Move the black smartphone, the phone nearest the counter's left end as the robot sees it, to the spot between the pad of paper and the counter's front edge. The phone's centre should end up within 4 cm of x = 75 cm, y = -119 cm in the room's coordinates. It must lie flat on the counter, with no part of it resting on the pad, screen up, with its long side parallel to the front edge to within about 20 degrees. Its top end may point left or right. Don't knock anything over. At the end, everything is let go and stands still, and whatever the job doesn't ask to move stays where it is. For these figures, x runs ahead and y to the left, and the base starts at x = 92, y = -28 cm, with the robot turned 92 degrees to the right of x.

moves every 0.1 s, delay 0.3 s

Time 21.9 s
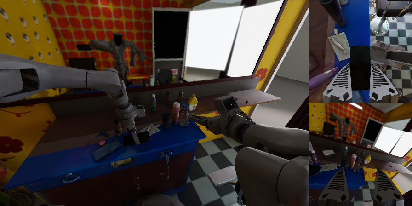C530 R560579361497538592594471515119e545602230 L475636373518598506527501404078e413510314 E500530

L513513501
L504507500
L502502501
L501499502
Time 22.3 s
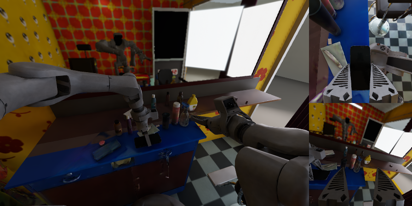C530 R560579361497538592594471515119e545602230 L489643374517598505527500404078e425516320 E500530

L500499502
L500499502
hold
hold
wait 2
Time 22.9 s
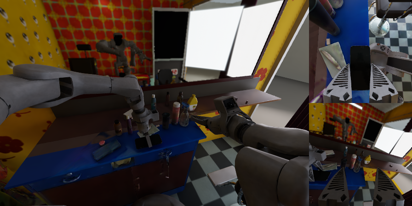C530 R560579361497538592594471515119e545602230 L490644374517598505527500404078e426517321 E500530

L499504500
L499508500
L500513500
L500516501
L500515502
L500512502
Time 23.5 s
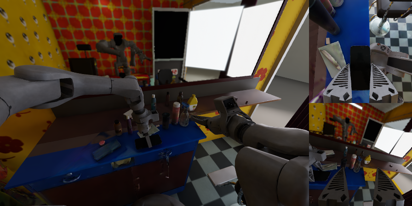C530 R560579361497538592594471515119e545602230 L490645375517598505528500404078e426518321 E500530

L500508501
L499506501
L500504502
L500502502
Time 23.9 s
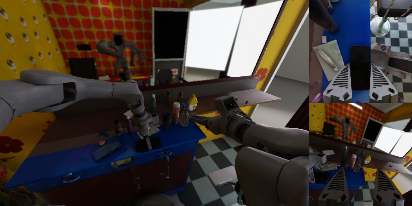C530 R560579361497538592594471515119e545602230 L490650374517598505528500404078e427521322 E500530

L500501502
L499501502
L500501502
hold
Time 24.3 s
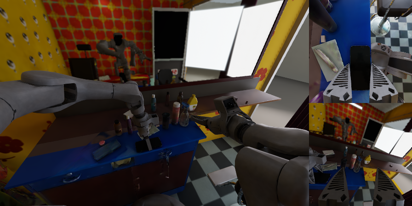C530 R560579361497538592594471515119e545602230 L490651374517598505528500404078e427521322 E500530

L500500500500500500516
L500500500500500500516
L500500500500500500516
L500500500500500500505
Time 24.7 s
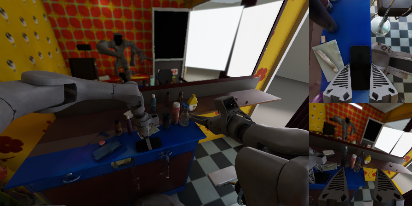C530 R560579361497538592594471515119e545602230 L490651375517598505527500404078e428521322 E500530

hold
hold
hold
hold
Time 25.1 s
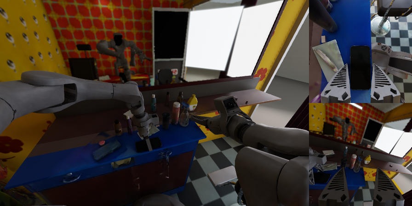C530 R560579361497538592594471515119e545602230 L490651375517598505527500404093e428521322 E500530

hold
L500497500
L500494500
L499486500
L499479500
L499469497499500500527
L499462494499500500527
L496459487499499500516
L494459479
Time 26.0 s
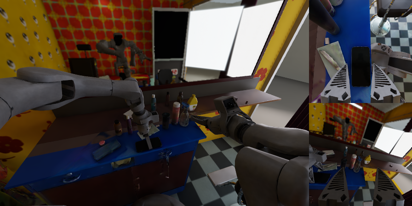C530 R560579361497538592594471515119e545602230 L490647375517598506527501404093e427519321 E500530

L491466476
L491472476
L492482481e490481491
L494489487e496481494
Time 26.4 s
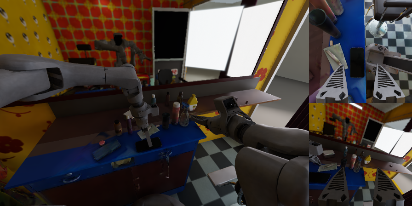C530 R560579361497538592594471515119e545602230 L489631369517598505527500404119e421510318 E500530

L499490498
L501495500
hold
L501500498
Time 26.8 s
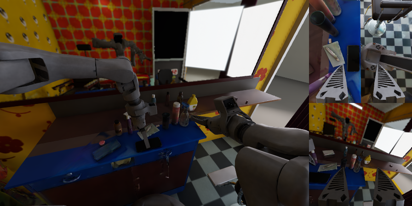C530 R560579361497538592594471515119e545602230 L487625363516599504527500404119e417504315 E500530

L501500498
L501500498
hold
hold
hold
